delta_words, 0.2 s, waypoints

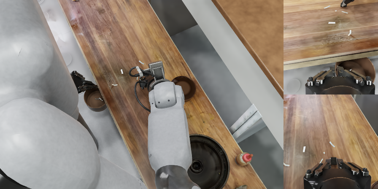R 17 979 484, -19 75 63, 96 -1 29, 15. L -185 1042 457, 61 77 20, 30 1 -95, 5. Camera 995, 0 93 38, 100 0 0

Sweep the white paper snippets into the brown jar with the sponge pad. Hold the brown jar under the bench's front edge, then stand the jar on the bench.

R left 17 down 1 near 5 tipaway 0 close 6 L left 5 away 6 tipaway 0 close 5
